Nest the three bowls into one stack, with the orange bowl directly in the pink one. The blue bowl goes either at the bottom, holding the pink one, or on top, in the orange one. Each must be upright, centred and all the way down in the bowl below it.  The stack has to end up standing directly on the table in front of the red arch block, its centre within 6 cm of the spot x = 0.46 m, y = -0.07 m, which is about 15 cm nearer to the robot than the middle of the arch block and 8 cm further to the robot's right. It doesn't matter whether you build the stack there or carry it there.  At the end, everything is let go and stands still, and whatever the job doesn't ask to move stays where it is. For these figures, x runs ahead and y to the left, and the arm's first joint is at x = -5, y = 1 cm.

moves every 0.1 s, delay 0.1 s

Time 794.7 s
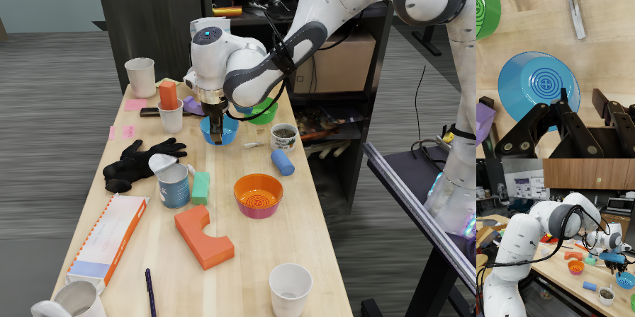C538 R485669497504597523496523403040e587553458

R495504503501499503460
R495504503501499503460
R495504503501499503463
R497505503501499502473
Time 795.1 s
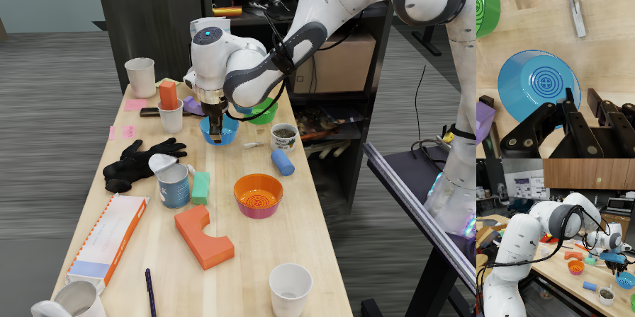C538 R483669497502597523496523403017e587553458

R499504502501499501483
R501503502501499500493
R502503501
R502503500
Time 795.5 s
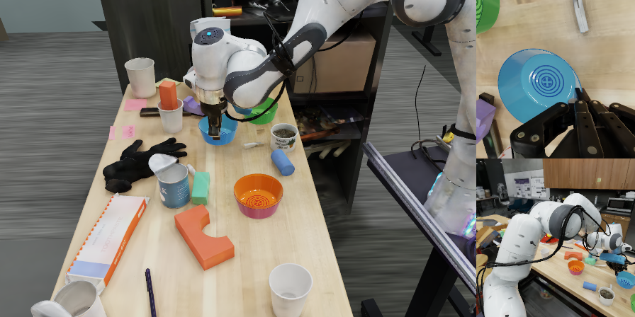C538 R483669497501597523496523403002e587553458

R502503500
R502503500
R502503500
R502503500
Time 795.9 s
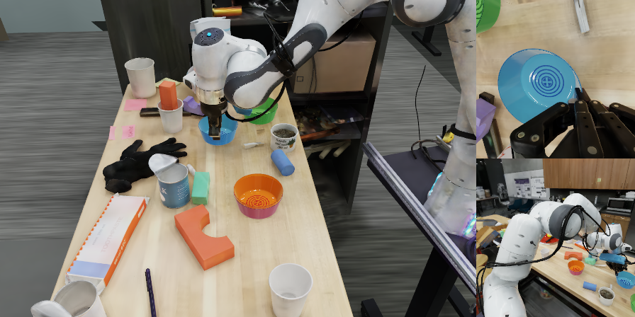C538 R483669498501597524497524403002e587553458

R502502500
R502491500
R502480500
R502459499
R502439499
R508430483
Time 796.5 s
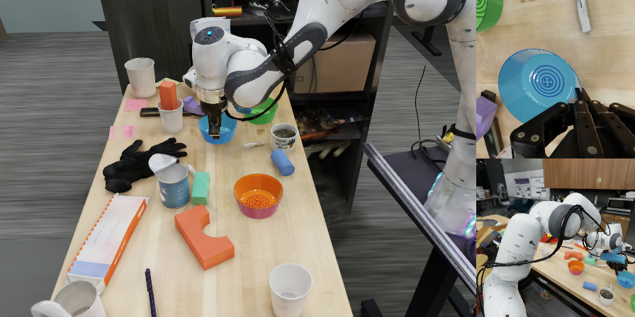C538 R483667498500597524498524403002e588552458

R514430465
R520449451
R524467443498502499498
R527482443498503499498
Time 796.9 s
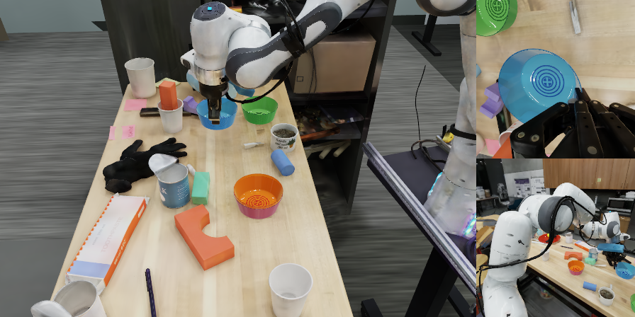C538 R484651489499597525500525403002e595546454

R523489460498504499498
R523489462499504499498
R522487462499504499498
R523486456500504500498
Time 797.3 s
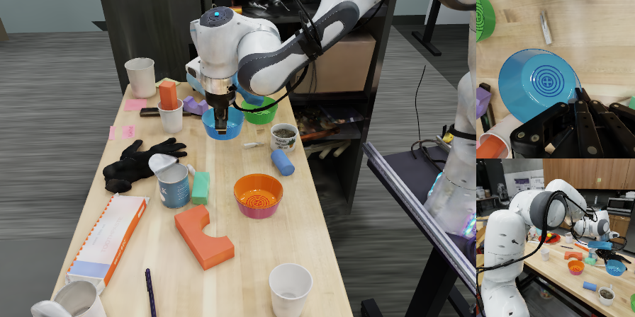C538 R489652478500597524499524403002e599543451

R519485465500503500498
R520484463500503500498
R520484463500503500498
R522484458501503500498
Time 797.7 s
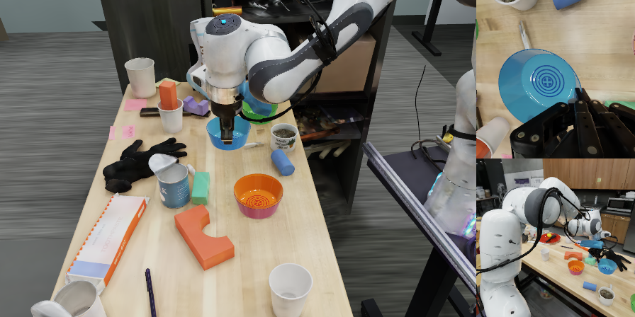C538 R493652466500597523499523403002e603541448

R519485467501503500498
R520484465501503500498
R520484464501504500498
R522484459501504500498
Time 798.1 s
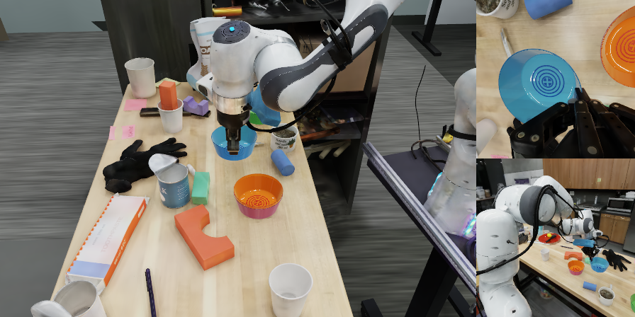C538 R497652455500597523499523403002e606540446

R519484468501503499498
R520484467502503499498
R520484465502504499498
R522485460502504500498
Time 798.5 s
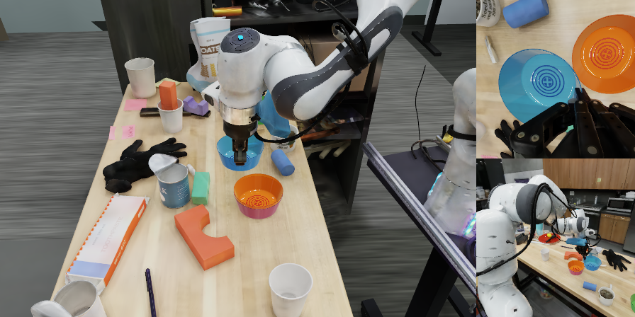C538 R501652444500597523499523403002e609539444

R518485469501503500498
R518484469501503500498
R518484472501503500498
R517484472501504499498
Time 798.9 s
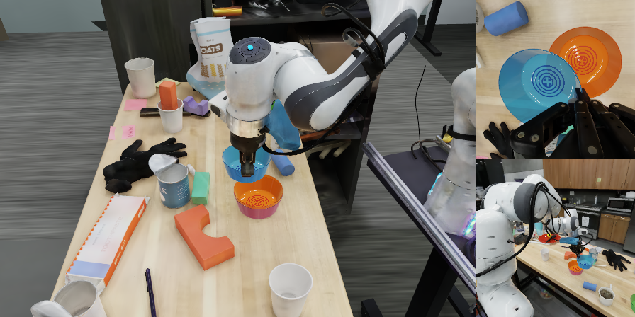C538 R504652434500597523500523403002e611538442

R517485473501504499498
R515485477501504499498
R513488482501504499498
R511490487501504499498
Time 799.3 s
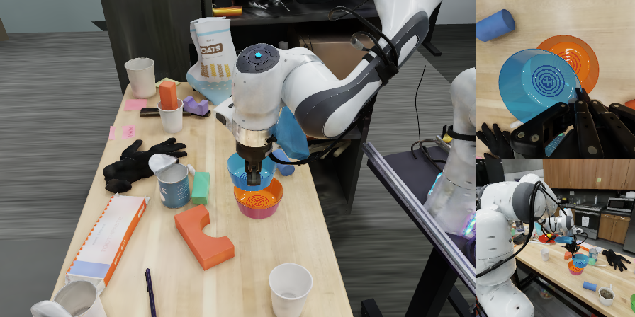C538 R507652427500597523500523403002e612538441

R510492490501504499498
R509492491501504500498
R508493491501503500498
R507493490501503500498
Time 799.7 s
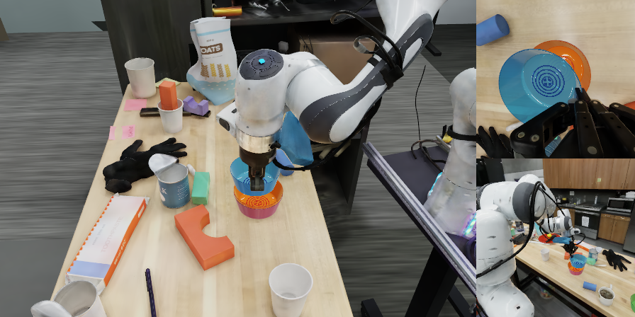C538 R509654424501597523499523403002e612537440

R505494490501503500498
R503492492501503501498
R502491495501503501498
R501490496501503501498
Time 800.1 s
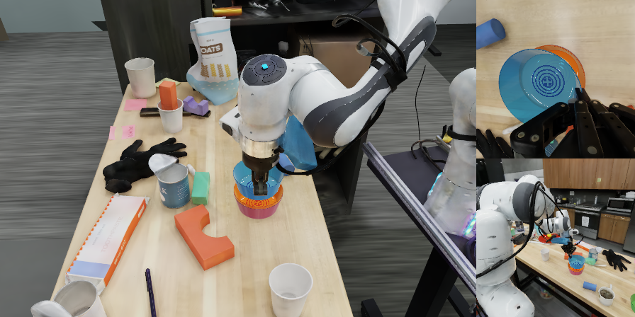C538 R510654422501597524499524403002e612537440

R500490497501503501498
R499489497
R499489497
R499489498
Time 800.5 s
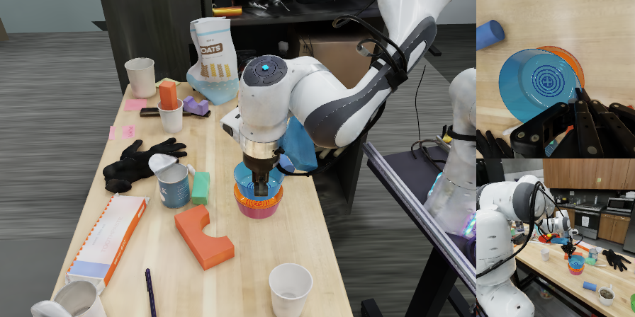C538 R510654422501597524498524403002e612537440

R499490500
R500492502
R501495503
R501498503
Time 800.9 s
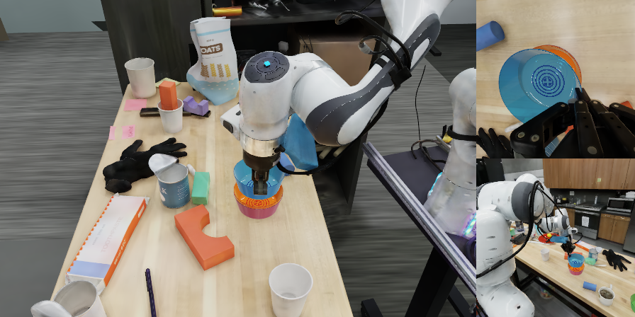C538 R510652421500597524496524403002e613537440

R500501502
R500502501
hold
hold
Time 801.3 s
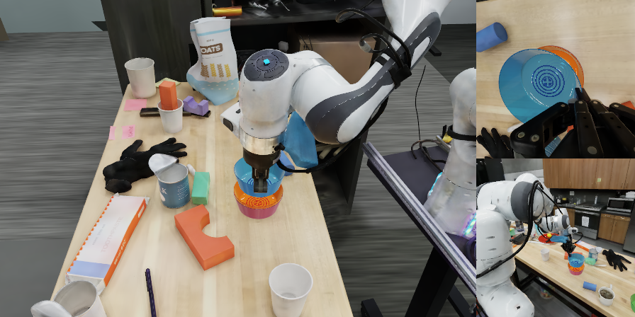C538 R510652422501597525496525403002e613537440

R500502499
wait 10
R498511500
R497522500
R496531500
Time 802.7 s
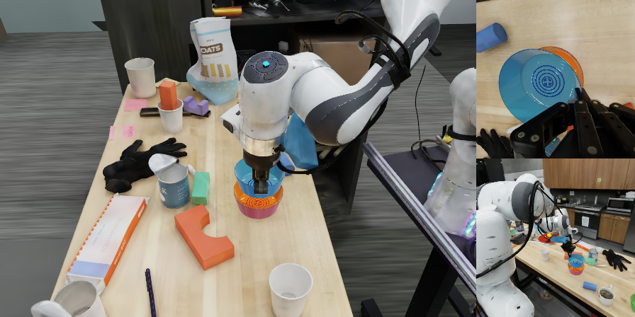C538 R511653422502597525497525403002e612537440

R495536499
R496528500
R497518500
R497508500
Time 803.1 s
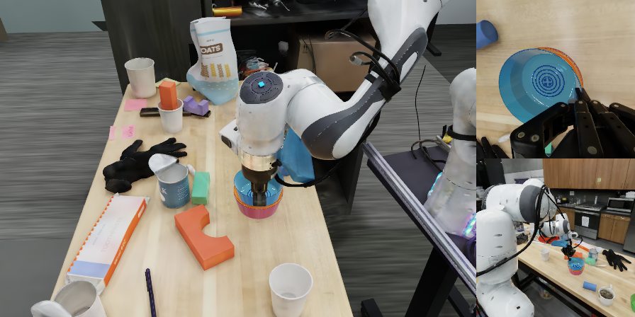C538 R510662422503597525497525403002e608539439

R497503500
R497501500499500503534
R497501500499500503534
R498501500499500502531
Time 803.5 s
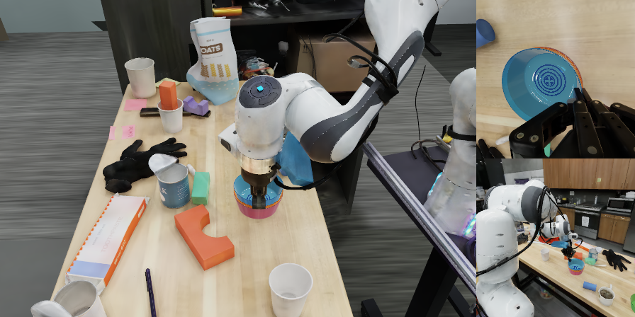C538 R510662422503597525498525403014e607540439

R498501500499501502522
R499501501499501502512
hold
R501501502
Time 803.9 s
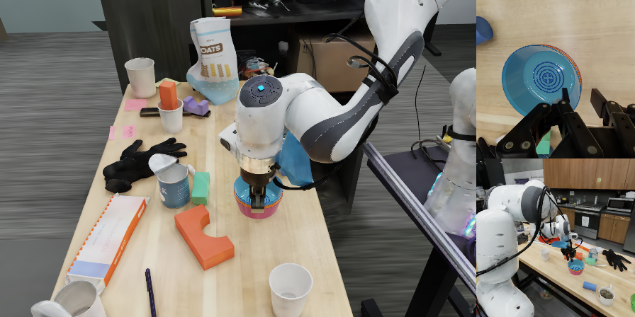C538 R509663421501597524497524403037e607540439

R502500501
R502499500
R502498500
R501497500
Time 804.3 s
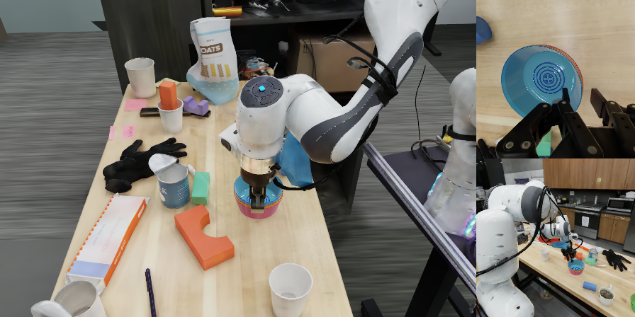C538 R509663422501597524496524403036e607540439

R501497500
R501498500
R501489497
R501481495
R502465492500500499506
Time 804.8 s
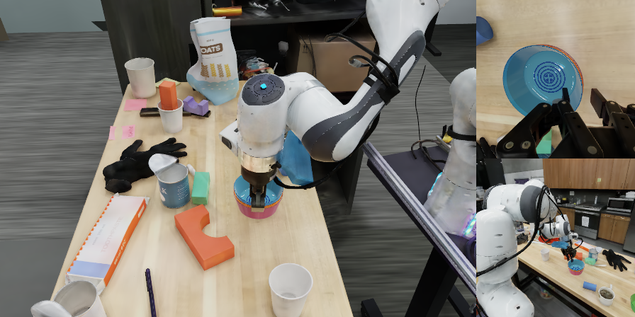C538 R509661422500597524496524403036e609539439

R505453490500500498506
R510443492500500497532
R515439493499500497527
R518445495498499496540
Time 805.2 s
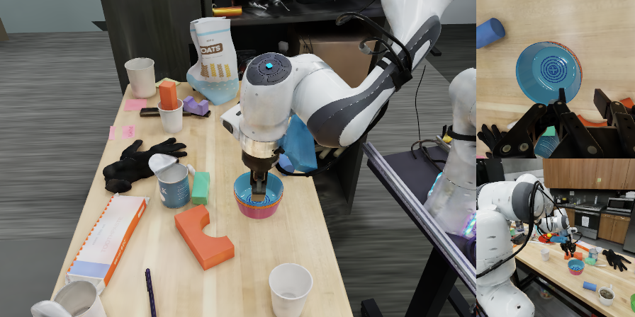C538 R510647421498597526495526403054e615537440

R519452497498499496534
R515470496498499496525
R510484495498499495515
R507496494498499495506
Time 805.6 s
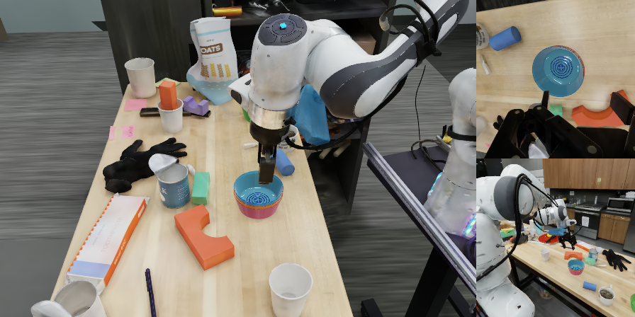C538 R513635422497597526494526404089e623534440

R506501493498499495500
R505502493498499495500
R505502493498499495500
R503502494498499496500
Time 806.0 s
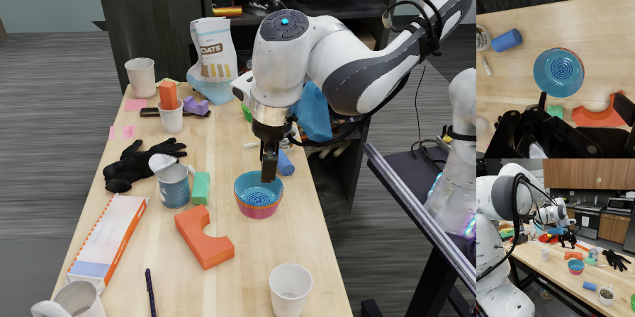C538 R514635421499597525495525403088e624534440

R500501496499499497500
R497500498
R496500500
R496500500
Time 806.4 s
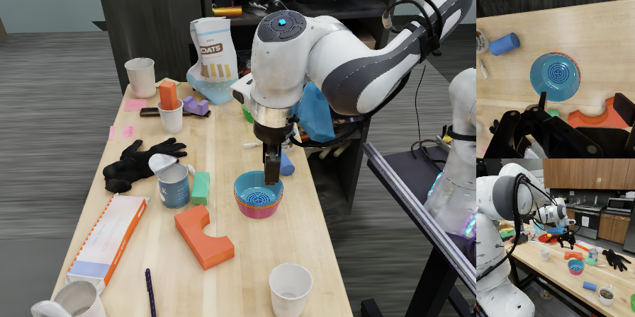C538 R515635420501597524497524403088e623534440

R498500501
hold
hold
hold
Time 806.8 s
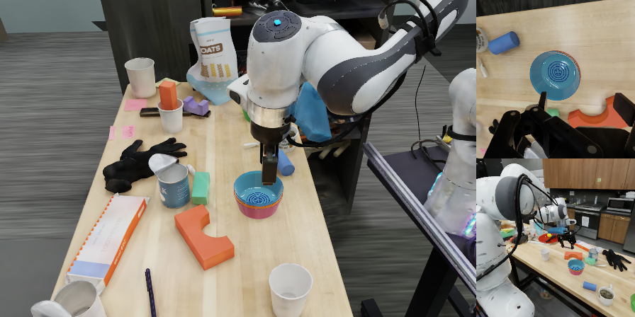C538 R514636420501597524497524403088e622535440

hold
hold
hold
hold
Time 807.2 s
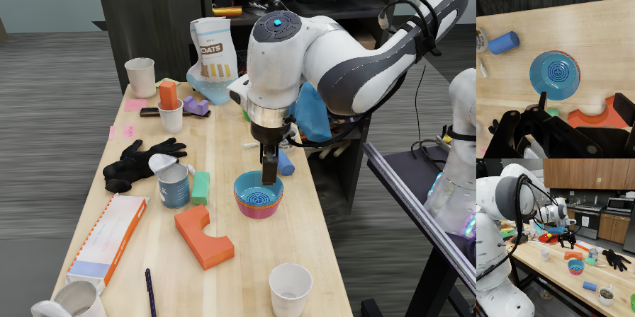C538 R514636420501597524497524403088e622535440

hold
hold
hold
hold
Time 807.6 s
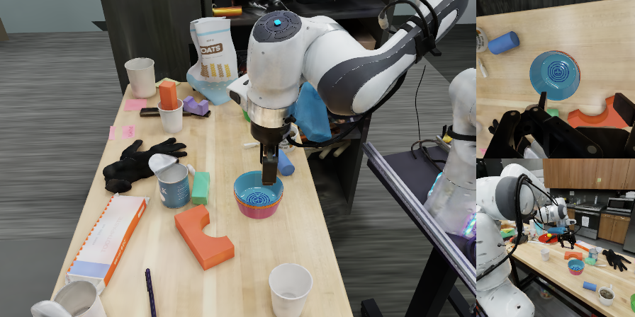C538 R514636420501597524497524403088e622535440

hold
hold
hold
hold
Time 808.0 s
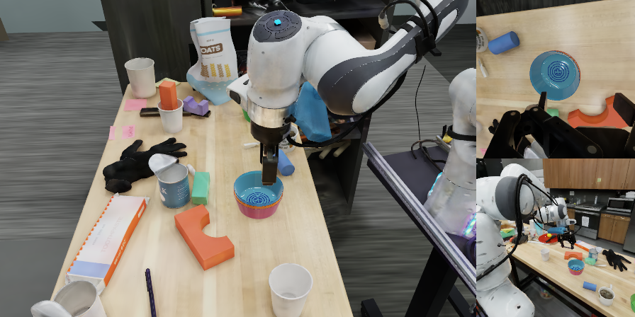C538 R514636420501597524497524403088e622535440

done
